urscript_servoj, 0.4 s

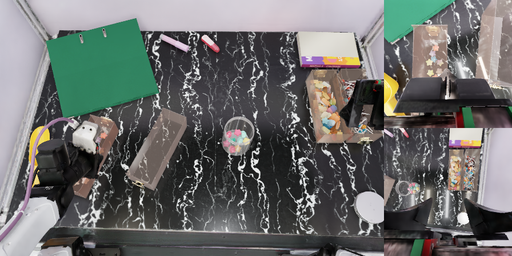R joints -18 76 75 -46 -18 -13, 334 -366 245, 71 9 -70, 6 -100 -7, 87. L joints 5 65 18 6 17 15, 278 293 49, 74 -22 -63, -28 -96 0, 2. Camera 7 1 850, 41 3 -91, 3 -100 -2
servoj([-0.3150, 1.3254, 1.3016, -0.8106, -0.3108, -0.2218]) # right
rq_move(0) # right
servoj([0.0919, 1.1324, 0.3060, 0.1045, 0.2981, 0.2556]) # left
rq_move(249) # left

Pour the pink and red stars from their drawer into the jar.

servoj([-0.1471, 1.1167, 0.7487, -0.6069, 0.0246, 0.0578]) # left
rq_move(255) # left
